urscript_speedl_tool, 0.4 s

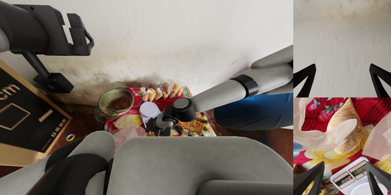R 60 458 168, -3 100 -4, -96 -2 29, 69. L -192 53 255, -2 33 95, -100 -1 -2, 89. Base. Camera 575, 1 72 70, 100 -1 0

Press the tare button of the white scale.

speedl(in_tool([-0.217, -0.027, 0.020, 0.01, -0.31, -0.77]), a=5) # right
rq_move(223) # right
speedl(in_tool([0.000, 0.000, 0.000, 0.00, 0.00, 0.00]), a=5) # left
rq_move(2) # left
set_base([0.000, 0.000, 0.000])
